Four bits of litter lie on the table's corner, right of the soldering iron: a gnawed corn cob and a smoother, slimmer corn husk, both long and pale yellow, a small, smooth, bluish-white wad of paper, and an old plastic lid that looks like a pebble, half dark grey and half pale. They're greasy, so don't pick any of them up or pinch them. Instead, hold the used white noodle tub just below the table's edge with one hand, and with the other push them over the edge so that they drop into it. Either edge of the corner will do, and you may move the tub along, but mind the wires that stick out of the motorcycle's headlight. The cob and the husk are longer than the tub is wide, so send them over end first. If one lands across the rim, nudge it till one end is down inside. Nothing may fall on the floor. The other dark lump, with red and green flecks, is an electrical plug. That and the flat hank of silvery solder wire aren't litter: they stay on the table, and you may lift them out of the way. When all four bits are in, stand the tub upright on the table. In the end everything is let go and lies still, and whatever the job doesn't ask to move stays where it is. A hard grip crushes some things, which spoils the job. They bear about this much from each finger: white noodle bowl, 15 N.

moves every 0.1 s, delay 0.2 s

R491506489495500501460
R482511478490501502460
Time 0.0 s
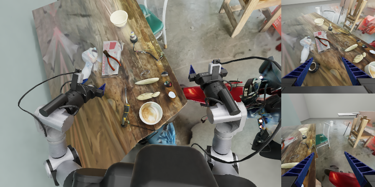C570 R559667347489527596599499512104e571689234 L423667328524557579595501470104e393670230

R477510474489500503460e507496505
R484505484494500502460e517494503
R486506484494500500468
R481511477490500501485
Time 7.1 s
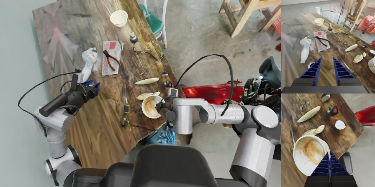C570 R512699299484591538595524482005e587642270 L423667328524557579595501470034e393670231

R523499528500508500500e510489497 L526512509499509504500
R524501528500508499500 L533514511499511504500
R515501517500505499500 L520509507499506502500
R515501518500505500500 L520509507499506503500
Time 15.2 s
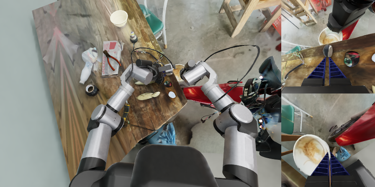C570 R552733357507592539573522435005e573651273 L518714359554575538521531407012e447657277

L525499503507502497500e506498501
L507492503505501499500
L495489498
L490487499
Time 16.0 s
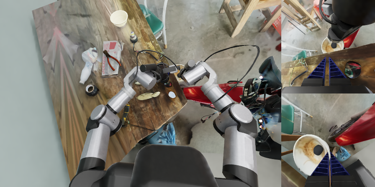C570 R552733357507592539573522435005e572651273 L525710360558568544521540411012e445658277

L496493500
L497494499
L497494499
L496494500e493495502
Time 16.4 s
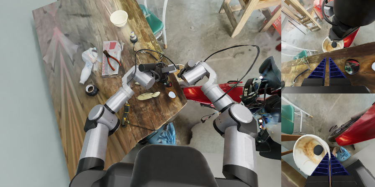C570 R552733357507592539573522435005e572651273 L523708359558568544521540411012e443657277

L497495500
L499497500
hold
hold
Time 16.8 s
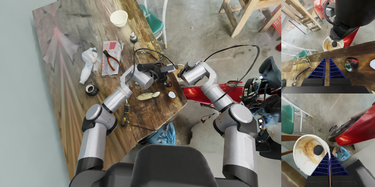C570 R552733357507592539573522435005e573651273 L522706359558568544521540411012e440656277

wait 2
R505500487 L497499485496499500500
R510500474 L495500470491498500500
R512503471 L495501469491499501500
R508502471 L496501469491499500500
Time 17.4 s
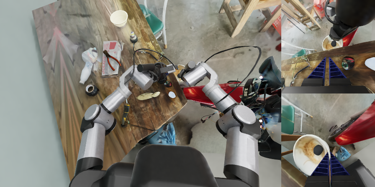C570 R553732354507592540572523435005e577651271 L521706355557570542523536409012e438656277

R510501469 L496502466490498500500
R510502472 L497501470491498500500
R510502472 L498500470492498500500
R510501472 L497502469491498500500
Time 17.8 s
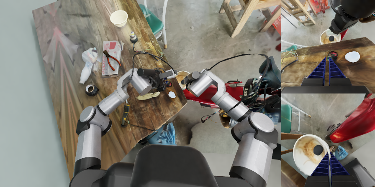C570 R558733342507592539572523435005e590652264 L519707342556576533525522406012e433658275

R510501474 L499502471491499500500
R505500484e511504487 L499500484495499499500
R505500487e509505488 L500500488497499499500e498507496
R504500486 L499502486496498500500
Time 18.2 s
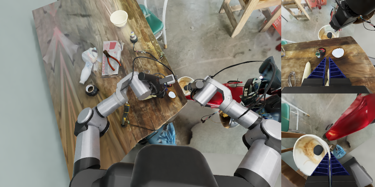C570 R562733332507592539573522435005e599652257 L518707330555580525528511404012e430659274

R506501487 L501501485495499500500
R505500489 L501501488496499500500
R504500491 L501501491
R503500493 L501501493498500499500
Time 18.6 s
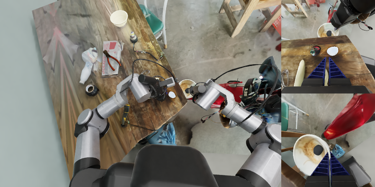C570 R563733327507592539573522435005e602652253 L518708324554581521529505405012e429661273

R503500494 L500501494
R503500495 L499500495498499500500
R503500495 L499500495
R503500495 L500500495498499500500
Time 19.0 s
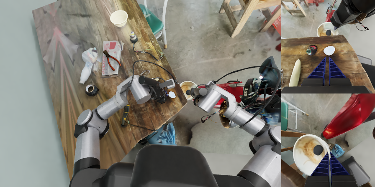C570 R564733324507592539573522435005e604652252 L518709321554582519530502405012e429661272

R503500496 L500500496
R502500498
hold
hold
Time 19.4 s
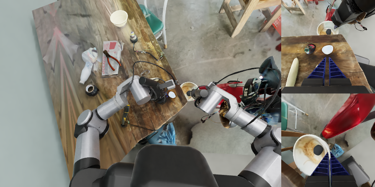C570 R565733322507592539573522435005e605652250 L518709319554582518531500405012e429662272

hold
L499511500
L499522500500501500500
L498521499
L499512499
L511504504
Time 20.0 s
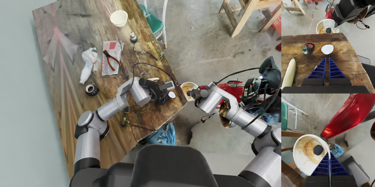C570 R565733322507592539573522435005e605652250 L518713319554582517530500405012e429663271

L522502507
L528500509
L526501509
L526501509
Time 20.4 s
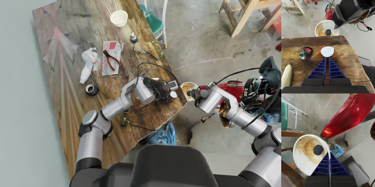C570 R565733322507592539573522435005e605652250 L524715321554582517530500405012e435663272

L526501510
L526501510
L526501510
L500485502
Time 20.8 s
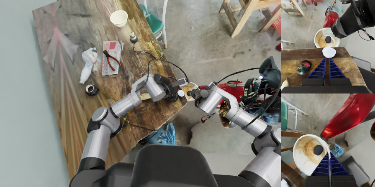C570 R565733322507592539573522435005e605652250 L535715325555582517530500405012e445661275

L475470494
L467472494
L469481493500501501500
L468486494
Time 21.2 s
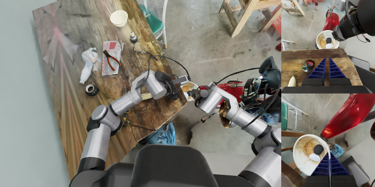C570 R565733322507592539573522435005e605652250 L533708325554583517530500405012e444658276

L468491496500501502500
L465498496499502504500
L464500497499502504500
L477499499
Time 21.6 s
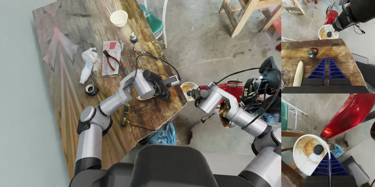C570 R565733322507592539573522435005e605652250 L519704322551584516529500404012e433657276

L477499498500500502500
L470499497499501503500
L463500498499501504500
L477500499
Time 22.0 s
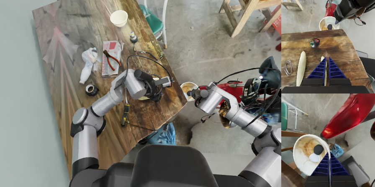C570 R565733322507592539573522435005e605652250 L507703321548587514527500404012e426656274

L477499498500501502500
L469499497499502503500
L463500498499501504500
L477500499
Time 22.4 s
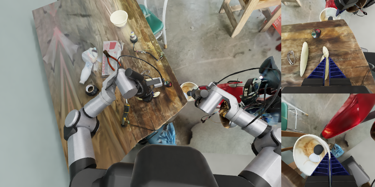C570 R565733322507592539573522435005e605652250 L495703320544589512526500403012e418655272

L477502498500501502500
L471503497499501503500
L468504498499500504500
L479502499
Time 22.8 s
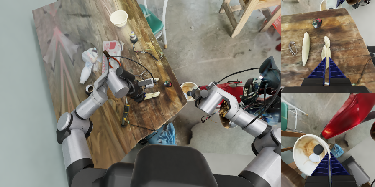C570 R565733322507592539573522435005e605652250 L484704319541591510524500403012e412653269

L484504499500501502500
L485505500
L486506499499500501500
L489505500
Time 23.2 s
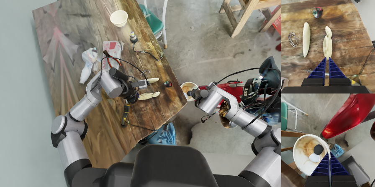C570 R565733322507592539573522435005e605652250 L475705318538592510523501403012e407652267

L491503500500500501500
L492502501
L493502500500501501500
L494502500
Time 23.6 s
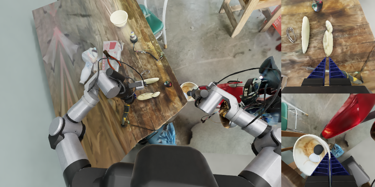C570 R565733322507592539573522435005e605652250 L471707318536593509523500403012e405652265

L494502500
L493502500
L495502501
L498501501
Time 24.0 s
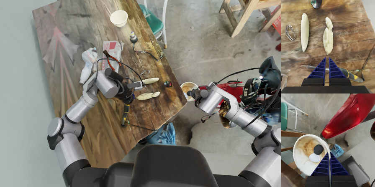C570 R565733322507592539573522435005e605652250 L468708318536593508522500403012e404652265

hold
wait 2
L499512499500500501500
L499525497
L500522495
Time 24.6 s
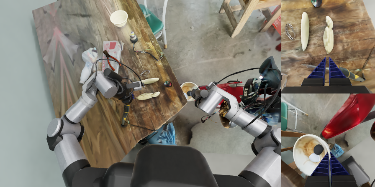C570 R565733322507592539573522435005e605652250 L468709318536593509523501403012e403652264

L500512497
L511504503
L521503505
L527500507499502500500
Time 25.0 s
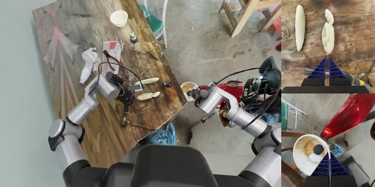C570 R565733322507592539573522435005e605652250 L468715317535593509523501403012e404655263

L526500507
L515500505
L512501504500502501500
L514501505500503501500
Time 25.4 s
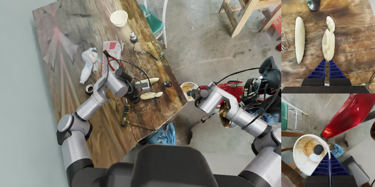C570 R565733322507592539573522435005e605652250 L478716320536593507521500402012e412656268

L516500504500503500500
L508500503
L507501502500502501500
L508501502
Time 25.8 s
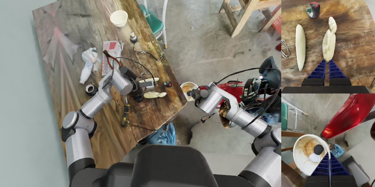C570 R565733322507592539573522435005e605652250 L483716322536593506518500402012e417656271

L508500502
L506500502500501500500
L506500502
L506501501500502500500
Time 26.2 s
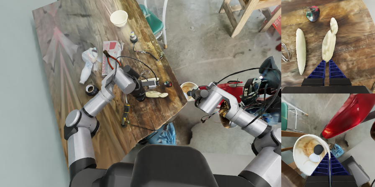C570 R565733322507592539573522435005e605652250 L486716323535593506517500401012e420655272

L506500501
L505500501
L504500501
hold
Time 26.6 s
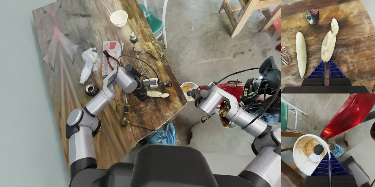C570 R565733322507592539573522435005e605652250 L488716324536593505515500401012e421655273

hold
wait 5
L490500502500504500508
L481500503500508500508
L483500506500511500500
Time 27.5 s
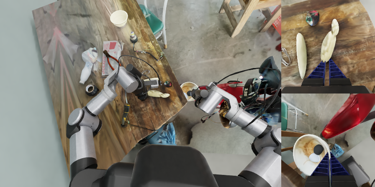C570 R565733322507592539573522435005e605652250 L488716324536593504513500401014e422655274

L492500507500515500500
L503500506500512500500
L510500503499509500500
L516500498499505500500
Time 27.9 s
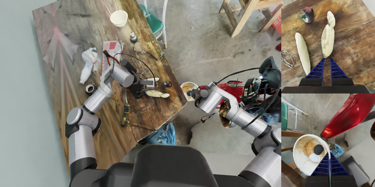C570 R565733322507592539573522435005e605652250 L484716326536593499494501400020e423653275

L519500496
L521500493500495500500
L521500492500491500500
L512500493500496500500
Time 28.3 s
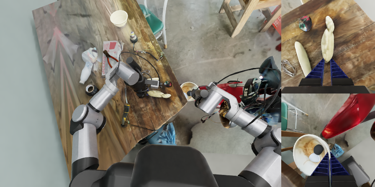C570 R565733322507592539573522435005e605652250 L490716325536593496490500400020e428652277

L511501494500497500500
L512501496500494500500
L514500495500495500500
L508500497
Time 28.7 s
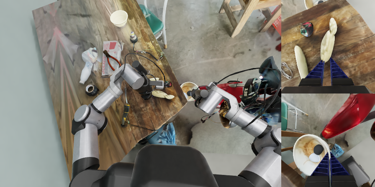C570 R565733322507592539573522435005e605652250 L496716323536593500500500400020e429654277

L507500497500498500500
L507500498
L507500498500498500500
L506500499
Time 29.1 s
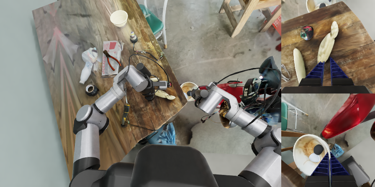C570 R565733322507592539573522435005e605652250 L500716322535594502504500400020e431654277

L506500498500498500500
L506500498500497500500
L506500498
L504500498
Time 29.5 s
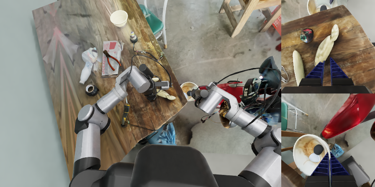C570 R565733322507592539573522435005e605652250 L502716322535594503508500400020e433655277

hold
hold
hold
hold
